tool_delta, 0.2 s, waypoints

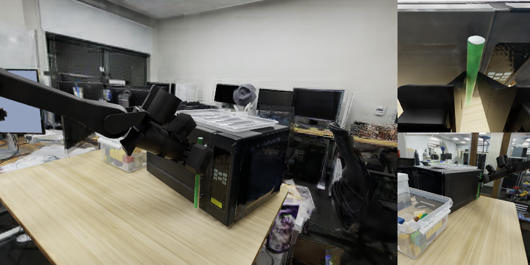R 9 197 506, 65 47 60, 68 0 -74, 12. Camera 379, 1 24 97, 100 -6 0

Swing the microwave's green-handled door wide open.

R497499496498499501488
